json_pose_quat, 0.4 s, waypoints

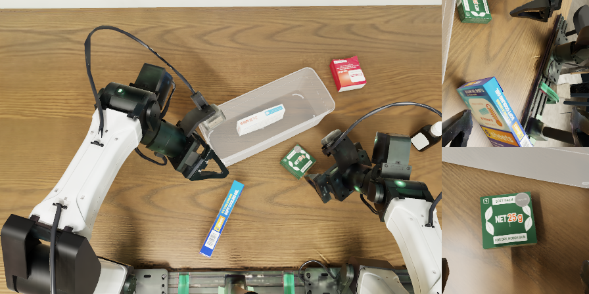R 255 -204 87, 45 41 -80, 62 -78 -6, 92. L 227 45 211, -22 -75 -62, -65 -37 67, 70. Camera 25 34 900, 32 0 -95, -1 -100 0
{"right": {"position": [0.255, -0.204, 0.087], "rotation": [0.131, -0.898, -0.302, -0.292], "gripper": 0.092}, "left": {"position": [0.227, 0.045, 0.211], "rotation": [0.430, 0.825, -0.362, 0.057], "gripper": 0.070}}

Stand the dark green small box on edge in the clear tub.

{"right": {"position": [0.245, -0.202, 0.070], "rotation": [0.132, -0.877, -0.348, -0.302]}, "left": {"position": [0.228, 0.045, 0.210]}}
